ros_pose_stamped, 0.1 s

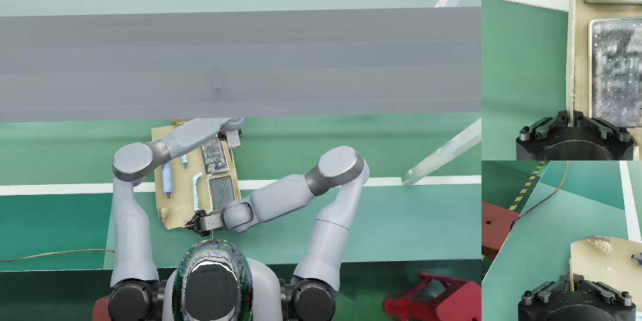R 255 158 74, 5 67 -74, 95 20 24, 6. L 609 2 71, 18 5 -98, -18 98 2, 8. Camera 19 -48 1285, 38 0 -92, -1 -100 -1
right_pose: {position: {x: 0.2546, y: 0.1577, z: 0.0740}, orientation: {x: -0.555, y: -0.749, z: -0.305, w: 0.196}}
right_gripper: {position: 0.0063}
left_pose: {position: {x: 0.6094, y: 0.0020, z: 0.0708}, orientation: {x: -0.090, y: 0.992, z: 0.018, w: 0.090}}
left_gripper: {position: 0.0081}

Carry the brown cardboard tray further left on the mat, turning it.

right_pose: {position: {x: 0.2456, y: 0.1493, z: 0.0731}, orientation: {x: -0.537, y: -0.763, z: -0.295, w: 0.204}}
right_gripper: {position: 0.0000}
left_pose: {position: {x: 0.6090, y: 0.0146, z: 0.0725}, orientation: {x: -0.116, y: 0.989, z: 0.021, w: 0.090}}
left_gripper: {position: 0.0000}
